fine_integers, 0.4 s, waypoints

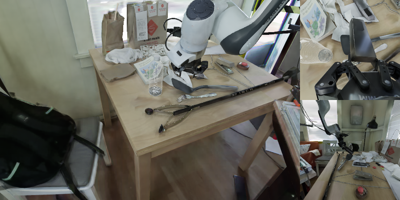R 485 -245 138, 3 -50 -86, -100 -7 1, 54. Camera 476 466 557, 18 -75 -63, -97 -25 2
48474,-24501,13817,20003,-18506,5290,5366

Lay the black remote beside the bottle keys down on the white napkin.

49477,-42133,13953,24251,-14384,6199,1456
